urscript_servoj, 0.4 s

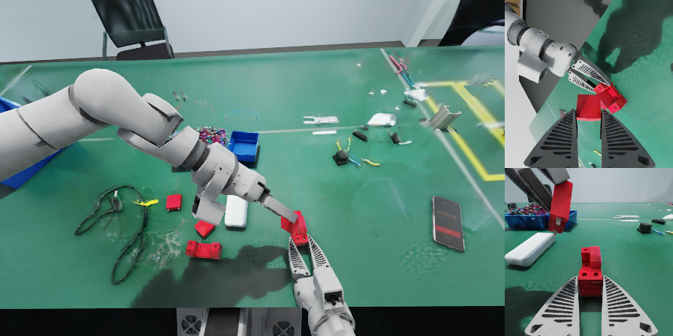R joints -131 -42 2 -142 40 -25 -23, 436 -215 28, 85 15 -50, 17 -99 0, 41. L joints 0 22 89 -67 54 -66 1, 471 -160 162, -16 -70 -70, 52 54 -66, 44. Camera 305 -114 630, 53 6 -85, 5 -100 -5
servoj([-2.2905, -0.7327, 0.0317, -2.4713, 0.6953, -0.4395, -0.4020]) # right
rq_move(168) # right
servoj([-0.0078, 0.3891, 1.5503, -1.1773, 0.9418, -1.1474, 0.0189]) # left
rq_move(162) # left

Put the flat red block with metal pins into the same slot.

rq_move(190) # right
servoj([0.0747, 0.5164, 1.5385, -1.4688, 1.5758, -0.8519, 0.4502]) # left
rq_move(184) # left
